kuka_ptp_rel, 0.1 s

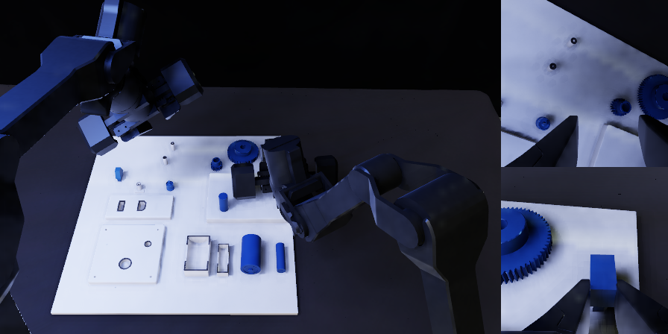R joints 31 123 58 36 20 11, 476 -34 27, 87 13 -47, 14 -99 0, 11. L joints -9 99 85 -43 3 -39, 436 170 176, 52 -13 -84, 37 -85 36, 29. Camera -117 2 705, 65 2 -76, 2 -100 0

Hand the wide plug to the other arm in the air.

R: GRIP(3.8)
L: GRIP(30.2)
